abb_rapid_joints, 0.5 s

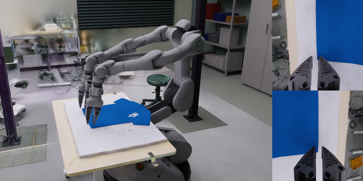R joints -12 -12 -80 -42 -12 -29 67, 702 -129 53, 23 0 -97, 97 1 23, 26. L joints 10 17 85 -48 6 31 -66, 700 148 55, 23 1 -97, -97 0 -23, 28. Camera 961 1686 828, -32 -88 -34, -94 34 0
T_ROB_R: MoveAbsJ [-11.6,-12.2,-79.9,-42.4,-11.6,-28.6,67.5], vmax, fine, tool0;
T_ROB_R: g_MoveTo 25.9;
T_ROB_L: MoveAbsJ [10.0,16.9,84.6,-48.0,6.4,31.4,-66.0], vmax, fine, tool0;
T_ROB_L: g_MoveTo 27.7;

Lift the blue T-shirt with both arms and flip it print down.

T_ROB_R: MoveAbsJ [-11.3,-12.2,-80.0,-42.4,-11.6,-28.7,67.5], vmax, fine, tool0;
T_ROB_R: g_MoveTo 27.1;
T_ROB_L: MoveAbsJ [8.9,17.1,86.0,-47.8,4.3,31.0,-65.4], vmax, fine, tool0;
T_ROB_L: g_MoveTo 29.4;
